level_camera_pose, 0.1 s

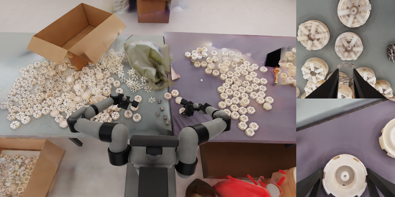R 287 1211 629, -53 82 20, 36 1 93, 62. L -166 1131 611, 9 100 -2, -29 0 -96, 20. Camera 1233, 0 85 52, 100 0 0
R572803407447582520536501593062 L458783403509600498471500404020

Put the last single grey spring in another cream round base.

R572803407447582521536500593044 L458783403509600498471500404013
